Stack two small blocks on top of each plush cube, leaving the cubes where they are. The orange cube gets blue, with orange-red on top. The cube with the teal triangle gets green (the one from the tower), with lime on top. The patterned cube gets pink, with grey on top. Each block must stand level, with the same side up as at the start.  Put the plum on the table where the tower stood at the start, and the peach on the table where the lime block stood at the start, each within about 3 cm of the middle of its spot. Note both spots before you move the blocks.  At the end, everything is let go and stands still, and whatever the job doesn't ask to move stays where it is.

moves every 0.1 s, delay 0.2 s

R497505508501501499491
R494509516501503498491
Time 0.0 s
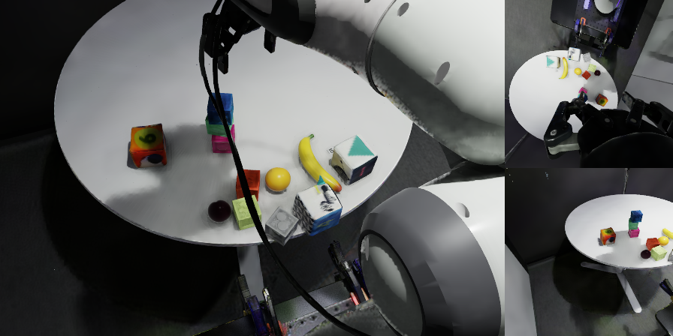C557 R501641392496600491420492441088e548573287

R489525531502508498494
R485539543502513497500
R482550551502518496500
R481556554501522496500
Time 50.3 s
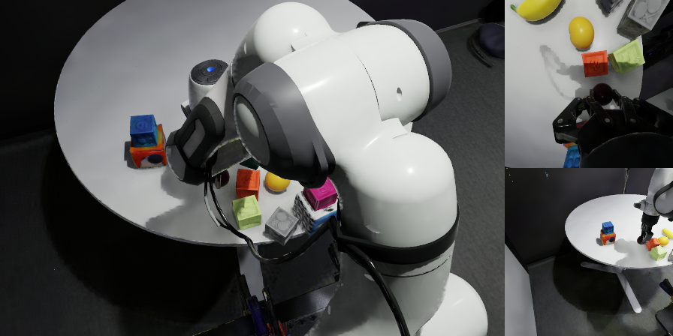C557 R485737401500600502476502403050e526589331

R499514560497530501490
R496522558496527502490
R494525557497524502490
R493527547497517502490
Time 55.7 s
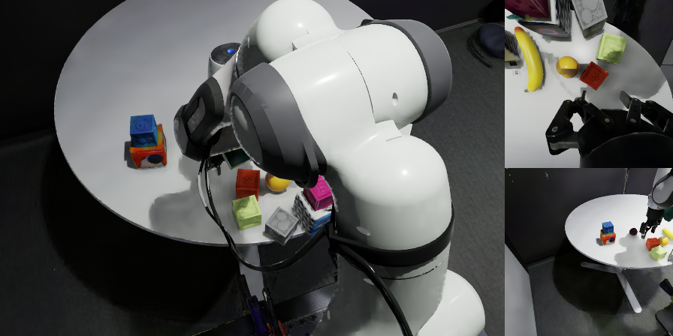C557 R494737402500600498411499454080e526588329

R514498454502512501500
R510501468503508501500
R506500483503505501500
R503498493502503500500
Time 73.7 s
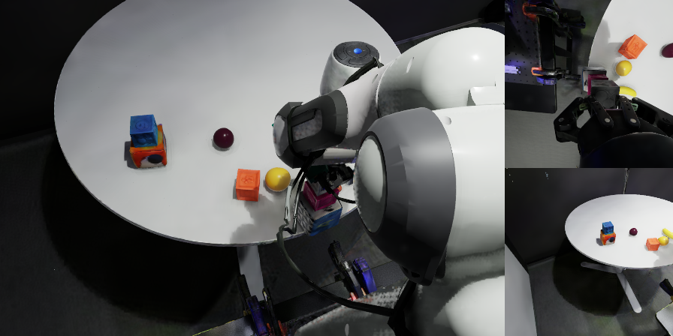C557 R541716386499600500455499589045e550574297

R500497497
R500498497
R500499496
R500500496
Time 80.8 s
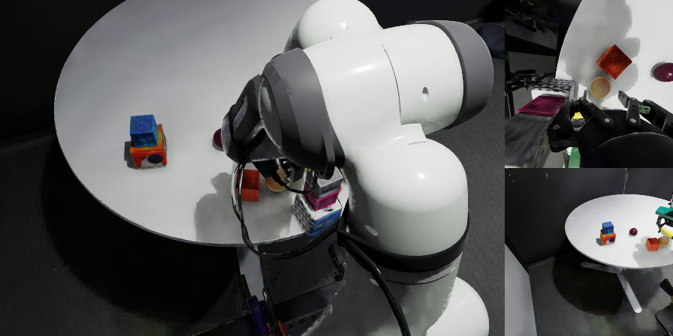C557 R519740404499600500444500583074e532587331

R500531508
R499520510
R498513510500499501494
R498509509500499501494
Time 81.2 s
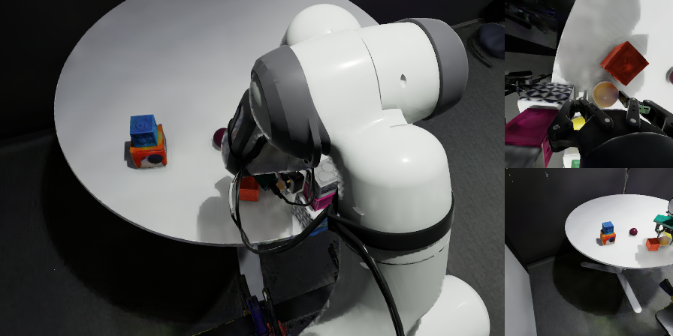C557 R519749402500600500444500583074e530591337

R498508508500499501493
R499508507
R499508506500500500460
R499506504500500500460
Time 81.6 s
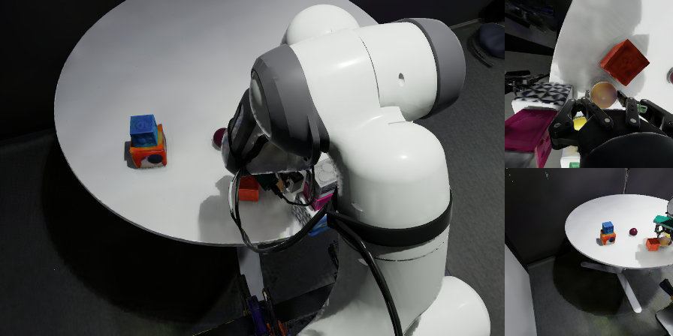C557 R519750403500600500444500583067e530592338

R499504502500500500460
R499504501500500500460
R500491500500500500460
R500479499500500500460
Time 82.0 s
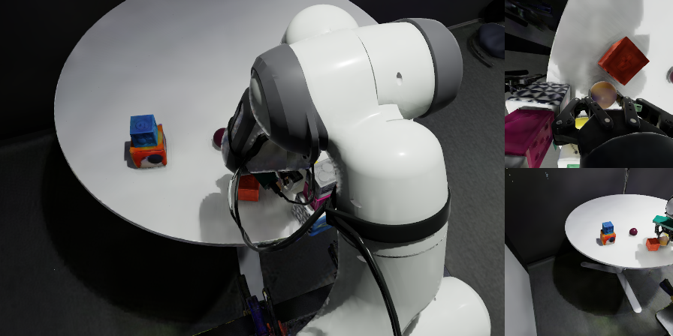C557 R519751404499600500444500583056e530593339

R500465499
R501452497
R502439493
R503430491
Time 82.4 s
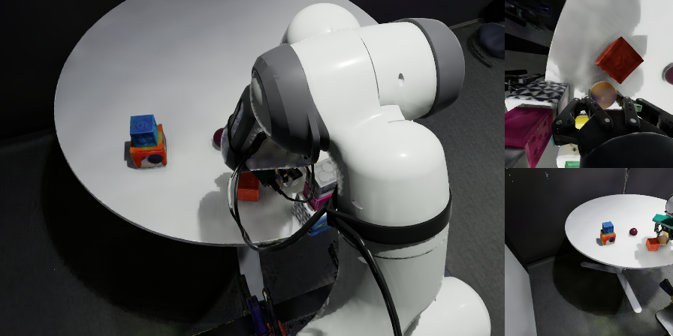C557 R518748406499600501444499583056e531592337

R500429483499497498490
R496431475499494498490
R488445463499488498490
R482459454499484498490
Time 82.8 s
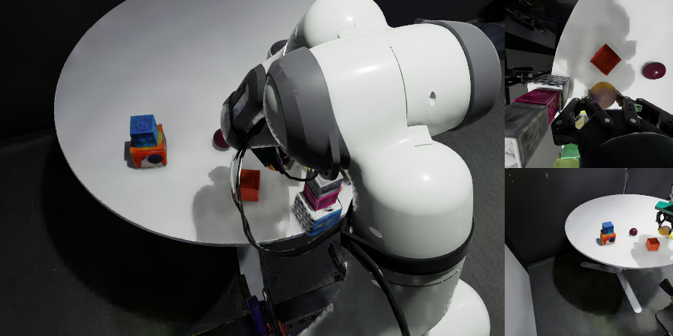C557 R517733408498600501442498581056e534585328

R475481445499478498490
R471498439499472498490
R472517442500471498490
R475529449501471498490
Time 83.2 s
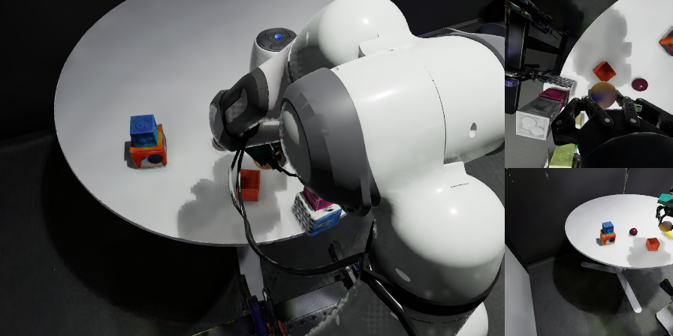C557 R510723399498600500429498570056e536579317

R484537461501478498490
R490542471501483498490
R496547482501490498490
R498551489501494499490
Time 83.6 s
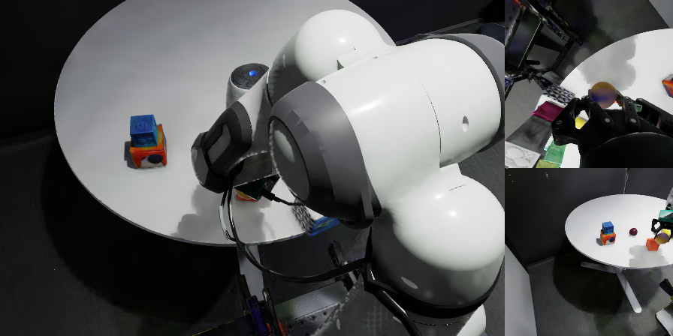C557 R501731386498600499413499550056e533580317

R500544493500497499490
R500536495
R500520499
R500508501
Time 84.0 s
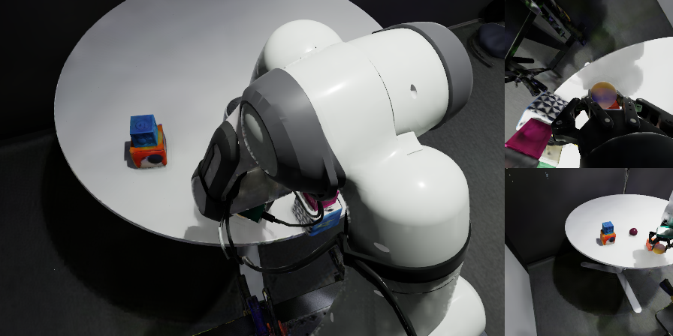C557 R500745382499600500410499544056e527585326

hold
R500496501
R500495500
R501495499
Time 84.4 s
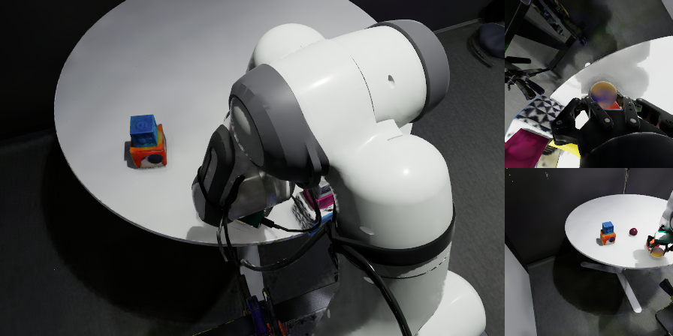C557 R500750383500600499410500544056e525588330

R501495498
R501496498
R501496498
R501496498
R501496498
R501497497
R502498496
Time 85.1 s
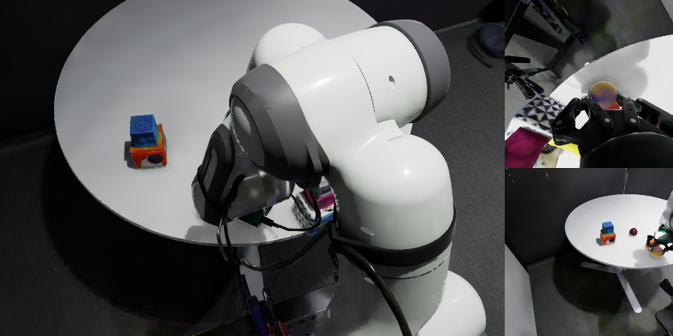C557 R500750383499600500410499544056e525588330

R502499496
R501500497
hold
hold
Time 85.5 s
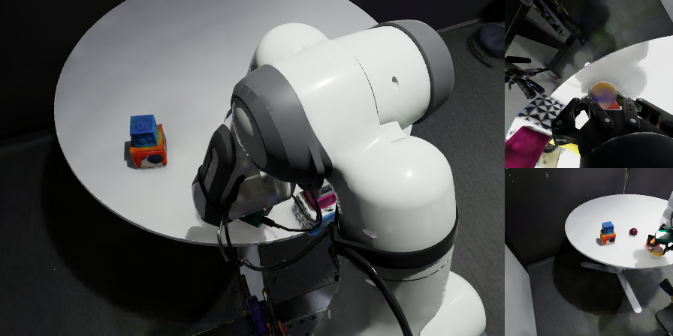C557 R500749382499600500410499544056e525588329

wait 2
R500504501
R501509502
R501509502500500500514
R501509502500500500505
R500509502500500500531
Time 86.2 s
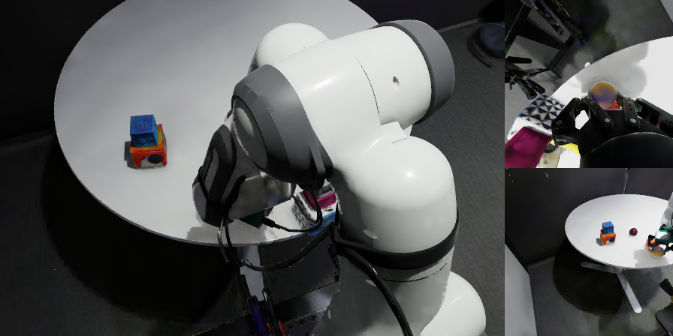C557 R500749382499600500410499544056e525588329

R499508502500500500526
R499497503500500500524
R499485503501500500514
R500471507501497500506
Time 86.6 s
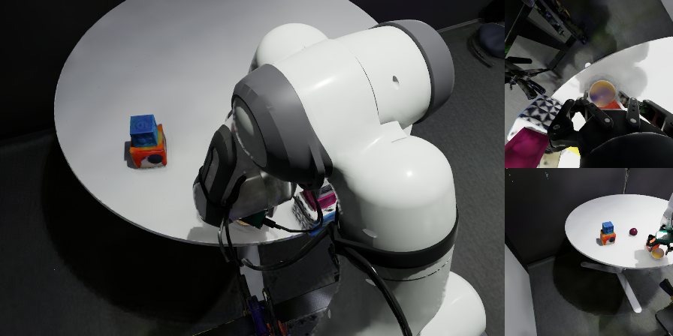C557 R501749382499600499410500544077e526588329

R500459509501495500500
R502457521500486500500
R505461532500478499500
R507475540500475499496
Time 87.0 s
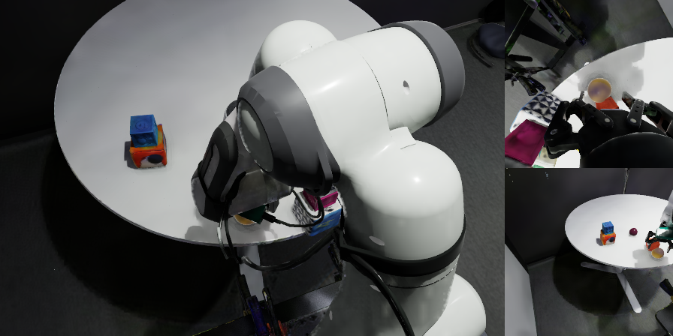C557 R500744384499600500409499541087e527586327

R506488542500475498500
R504498536500481498492
R502504530499486498500
R500507520499491498500
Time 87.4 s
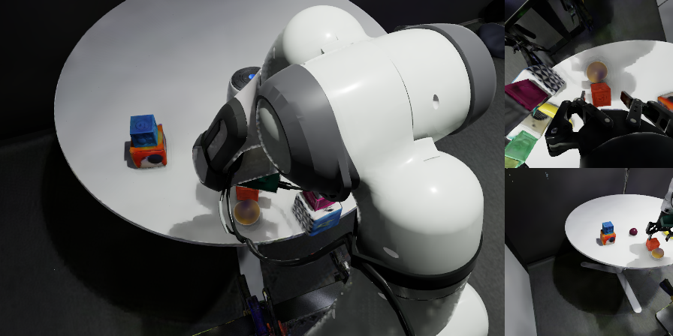C557 R501736394498600501402498520082e531583324

R500507513499494498500
R500506508499497498500
R500504505499498498500
R500502505
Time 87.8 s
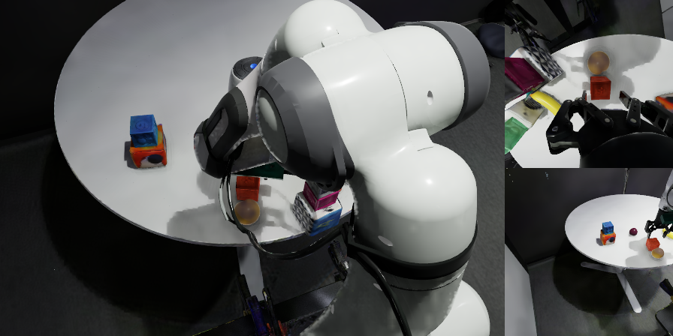C557 R501736399498600501401498511079e531585327

R501502505
R501502505
R501502503
R500502502
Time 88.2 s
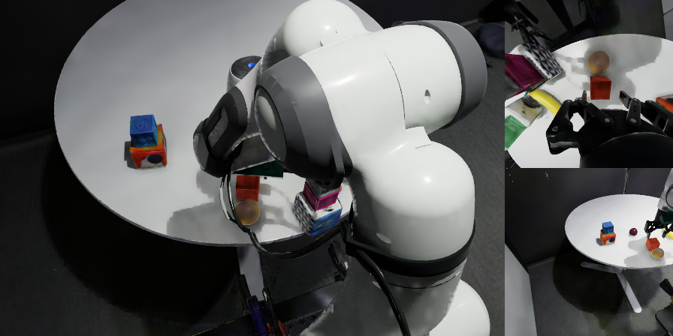C557 R501737399499600500400499509079e531585328

hold
hold
hold
hold
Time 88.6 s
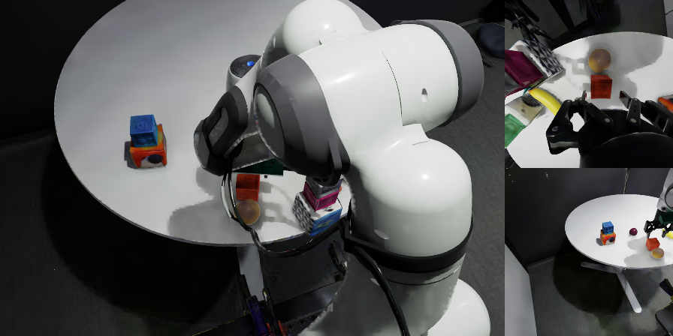C557 R502737400500600500400500509079e531586329

hold
hold
hold
hold
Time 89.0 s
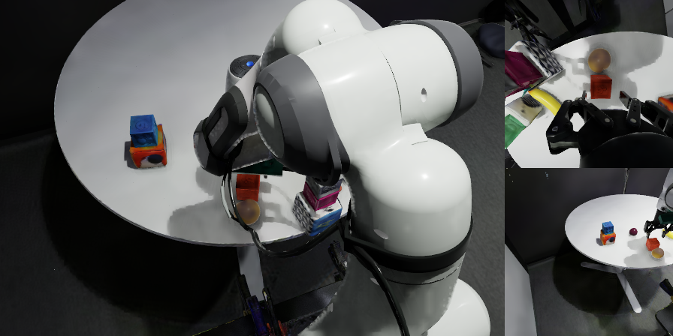C557 R501738400500600500400500510079e531586329

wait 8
R499507500
R499516502
R499526502
R499535503
R498536504
R497535506
R497525507502500501494
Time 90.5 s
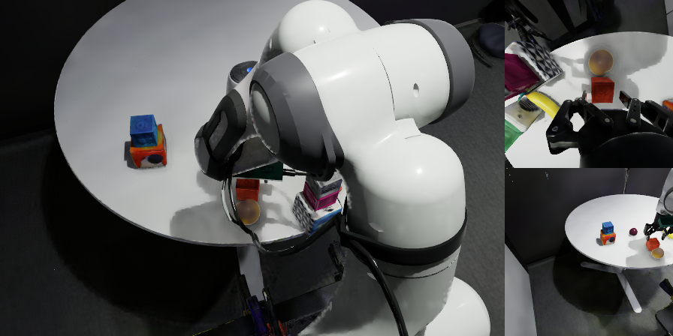C557 R502742399500600499400500510079e530588332

R497516507502500501494
R497509507502500501489
R498505506502500501494
R498504506502500501489
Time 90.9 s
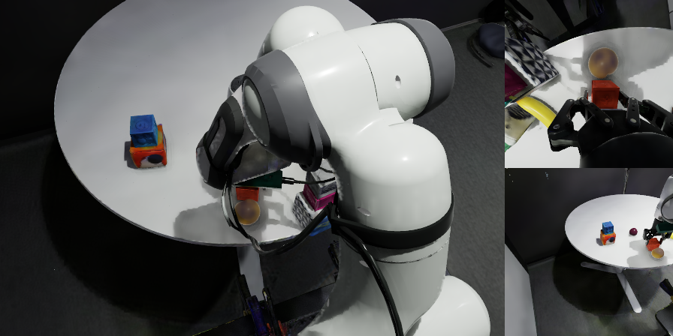C557 R502749399500600498400500510072e528592336

R499504505502500500494
R499505503501500500460
R500504502501500500460
R500503501500500500460
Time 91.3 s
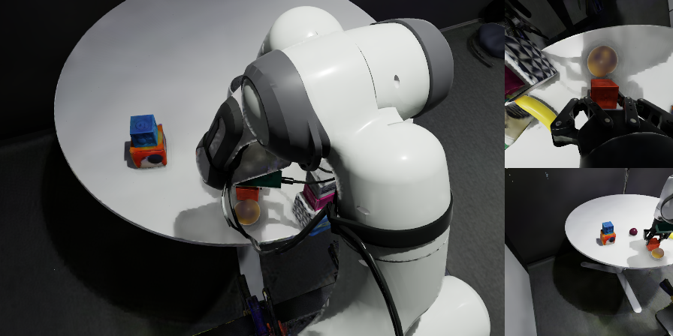C557 R501749400500600500400500510059e528592337

R500502500500500500460
R500488500500500500460
R501474499500500500460
R496456501500499500460
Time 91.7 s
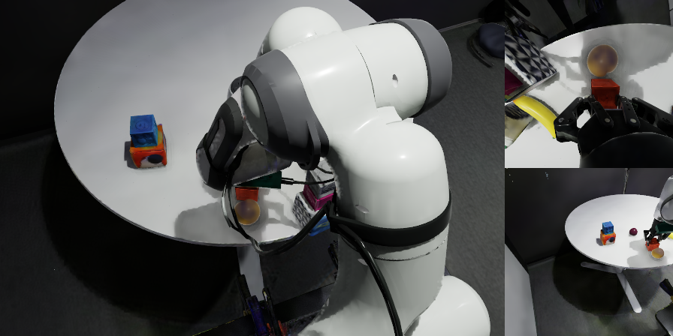C557 R501749400499600500400499510045e528592337

R491439501
R478429505499498499490
R466425508499497499490
R451431513499495499490
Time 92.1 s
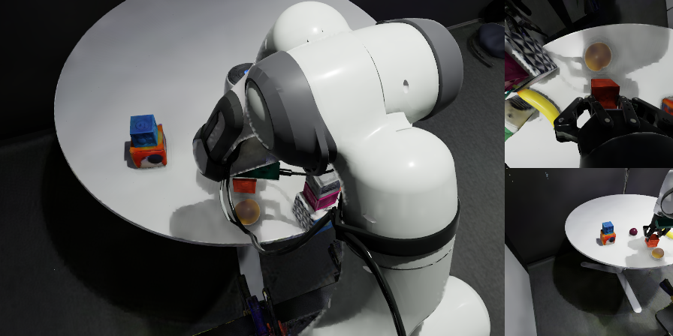C557 R499741403499600501400499509045e529589333

R440440517498493499490
R432451523498492499490
R427460527498491499490
R424468532498491499490
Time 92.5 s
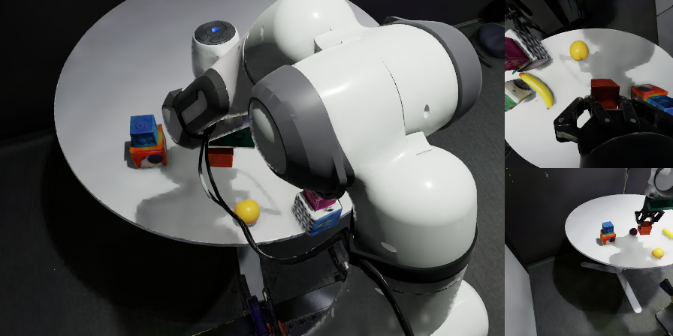C557 R484722408498600502400498503045e529585325

R421475535498492498490
R423484536497493498490
R424489536497494498490
R437502532497496498490
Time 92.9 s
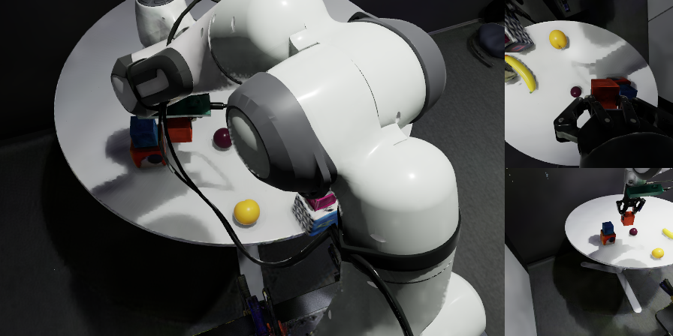C557 R461710416498600502400498494045e523588329

R449511527498497498490
R469519518498498498490
R483522511
R493515505
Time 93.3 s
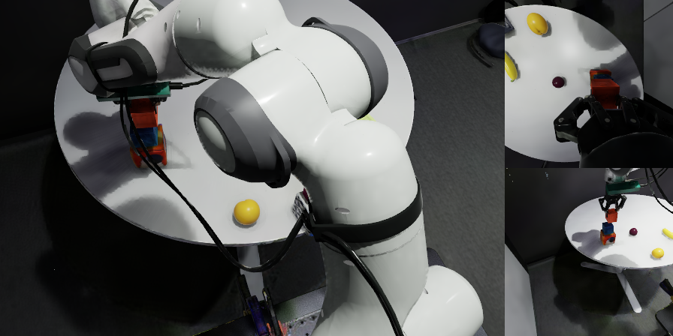C557 R442710424498600502401498490045e514598337

R497505502
R498498500
R499494499
R500494498
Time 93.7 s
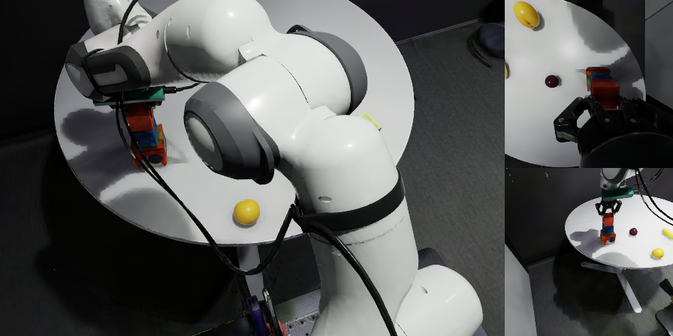C557 R440716427499600501401499490045e511604341

R500495497
R500496497
R500497497
R500498498
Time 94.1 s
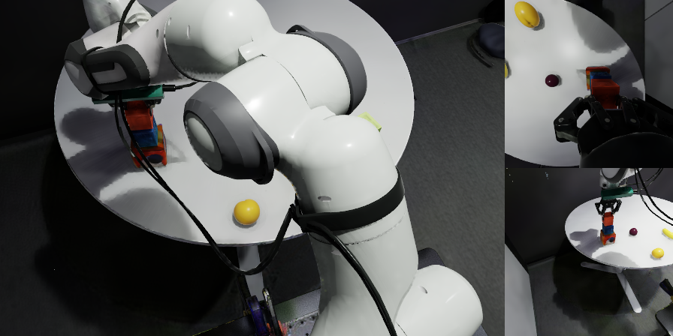C557 R439715427499600501401499490045e511604341

hold
hold
hold
hold
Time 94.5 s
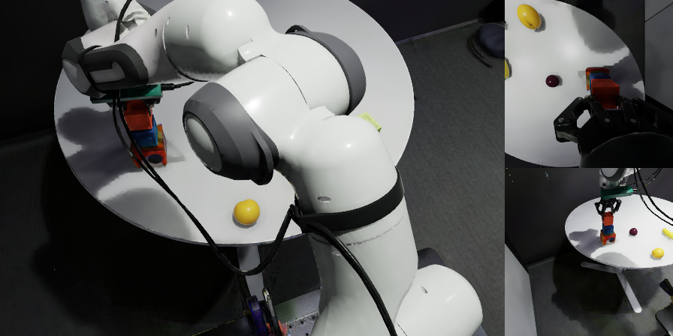C557 R439715426500600500401500489045e511604341

R501504500
R501509500
R501509500500500500514
R501508500500500500511
R500506500500500501535
R500504501501500501529
R500494501501500501521
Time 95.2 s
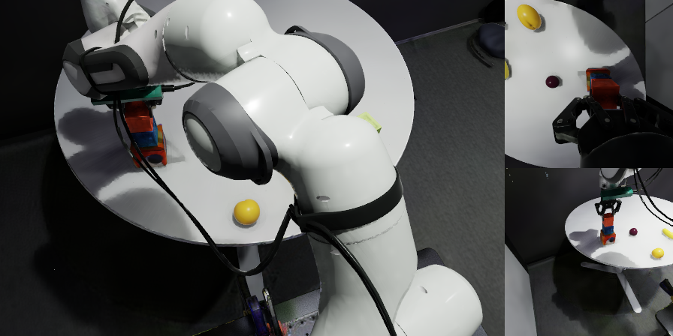C557 R439716426500600499401500489054e511604341

R500485501501500501513
R504465499
R509448496
R521433488
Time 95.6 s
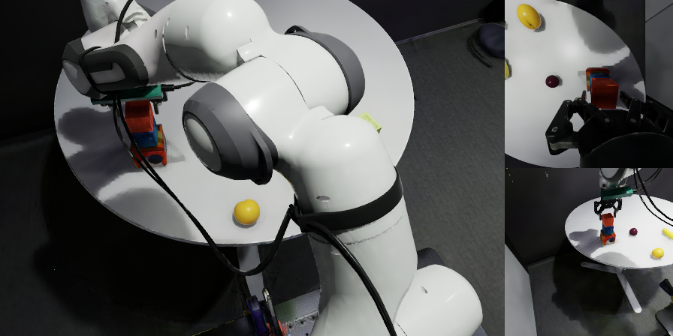C557 R439715427500600500401500489080e511603340

R532425482
R544426475
R553430468
R555438463498499501508
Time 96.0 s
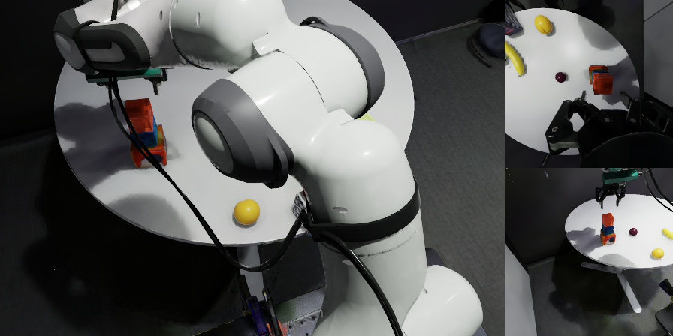C557 R443697427501600502400501490080e515596335

R554444460497499502508
R548455462497499503506
R542464465497499503500
R532480471498499503500
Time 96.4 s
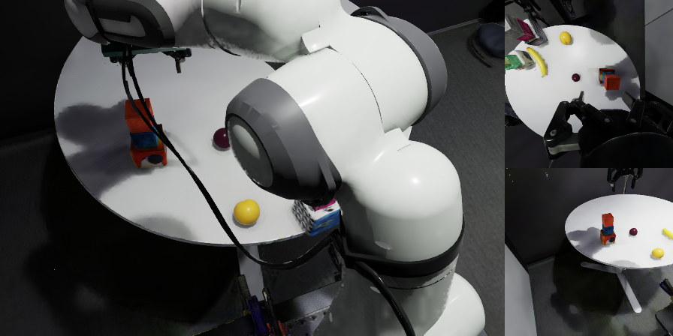C557 R458677421502600502400502491088e525585324

R524492476498498503500
R514500482498498503500
R508503487498498503500
R504503491498499504500
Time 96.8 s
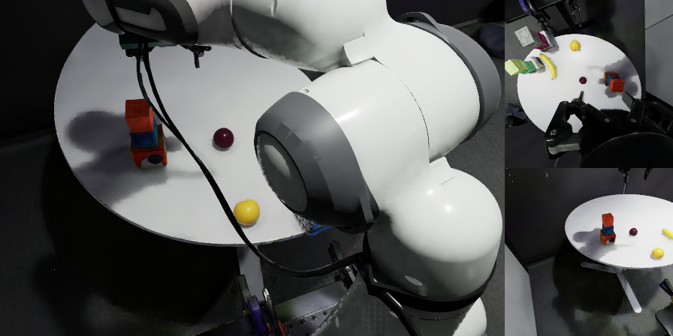C557 R467669415503600502400503491088e530580316

R502502493499499504500
R501501494499499504500
R501501494499499504500
R501500495500499503500
